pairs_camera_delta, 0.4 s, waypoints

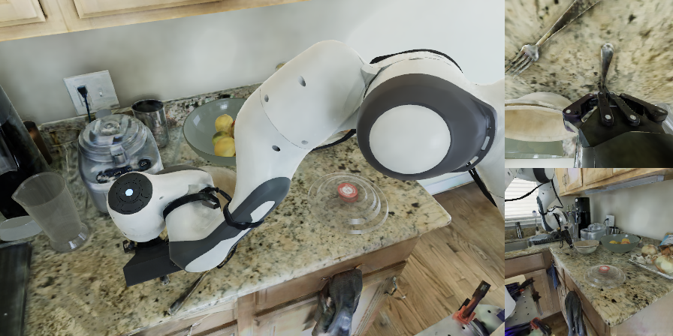R -227 191 844, -11 45 89, -94 24 -24, 7. Camera 741, 0 -72 -69

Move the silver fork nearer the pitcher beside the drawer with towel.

position x=+5 y=-75 z=-72 rotation rx=-0.2 ry=+0.0 rz=-0.2 grip=-7
